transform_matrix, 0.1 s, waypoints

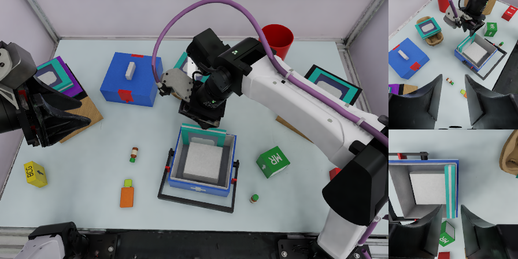R 305 -14 161, 7 41 -91, 98 -17 0, 34. L 223 219 334, 53 -76 -38, -82 -58 0, 40. Camera 0 -2 707, 45 2 -89, 2 -100 -1
right matrix: 0.158 0.985 0.071 0.305 0.896 -0.174 0.409 -0.014 0.416 -0.001 -0.910 0.161; gripper: 0.034
left matrix: 0.216 -0.818 0.534 0.223 -0.307 -0.576 -0.758 0.219 0.927 0.000 -0.375 0.334; gripper: 0.040

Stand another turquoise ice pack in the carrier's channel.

right matrix: 0.150 0.986 0.072 0.303 0.892 -0.166 0.421 -0.015 0.427 0.001 -0.904 0.167
left matrix: 0.221 -0.818 0.531 0.223 -0.307 -0.575 -0.758 0.218 0.926 0.004 -0.378 0.334
